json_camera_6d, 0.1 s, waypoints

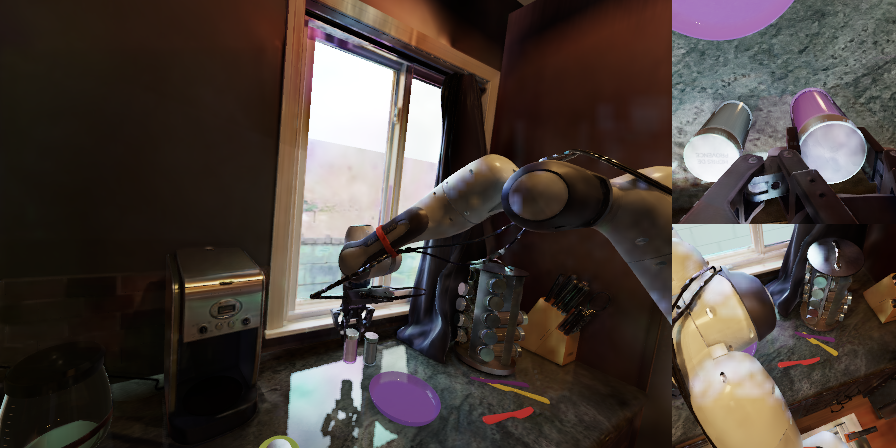R 46 346 819, -7 99 11, -93 -2 -36, 45. Camera 528, 8 -99 -10
{"arm": {"position": [0.046, 0.346, 0.819], "rotation": [0.359, 0.123, -0.925, -0.931, -0.025, -0.364], "gripper": 0.045}}

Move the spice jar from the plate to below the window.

{"arm": {"position": [0.028, 0.366, 0.825], "rotation": [0.391, 0.114, -0.913, -0.917, -0.035, -0.397], "gripper": 0.005}}
